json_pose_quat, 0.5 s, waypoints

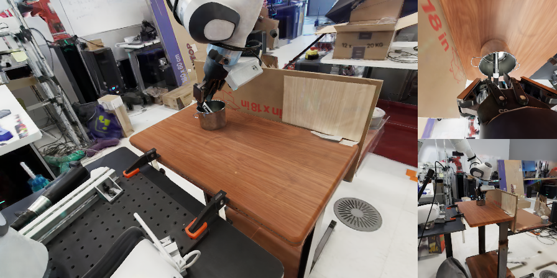R 578 160 85, -7 52 -85, -99 -14 0, 40. Camera 162 -357 361, 52 66 -54, 72 -68 -13
{"arm": {"position": [0.578, 0.160, 0.085], "rotation": [0.177, -0.729, 0.629, 0.204], "gripper": 0.040}}

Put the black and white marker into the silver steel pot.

{"arm": {"position": [0.582, 0.133, 0.163]}}
